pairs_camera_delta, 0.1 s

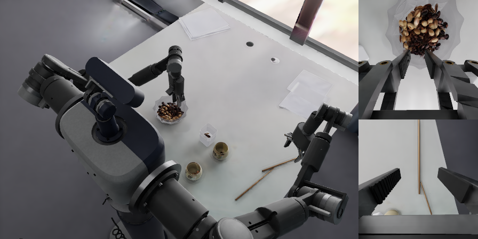R 504 155 1293, 0 56 83, 36 77 -52, 74. L -12 -87 1452, 1 57 82, -59 -66 47, 30. Camera 1240, 0 -57 -82

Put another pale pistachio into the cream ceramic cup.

R: position x=+0 y=+0 z=+0 rotation rx=+0.0 ry=+0.0 rz=+0.0 grip=+1 | L: position x=-43 y=-15 z=+24 rotation rx=+0.4 ry=-1.5 rz=-0.4 grip=+2
